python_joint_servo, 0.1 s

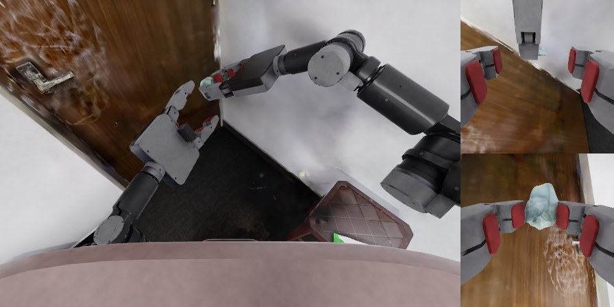R joints -41 105 -139 57 39 -48 -12, 620 69 459, 39 70 -60, -85 52 5, 41. L joints -75 -90 159 -101 83 52 -19, 533 88 470, 93 -30 -22, -35 -50 -79, 106. Torso joints 103. Base. Camera 80 1 976, 48 0 -87, 0 -100 0
right.servo_j([-0.717, 1.831, -2.425, 0.996, 0.686, -0.840, -0.217])
right.gripper.move(0.041)
left.servo_j([-1.313, -1.575, 2.783, -1.770, 1.442, 0.913, -0.334])
left.gripper.move(0.106)
torso.move(0.103)
base.move(0.000, 0.000, 0.000)

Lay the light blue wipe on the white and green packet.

right.servo_j([-0.722, 1.829, -2.435, 1.011, 0.676, -0.835, -0.199])
right.gripper.move(0.040)
base.move(0.000, 0.000, 0.002)
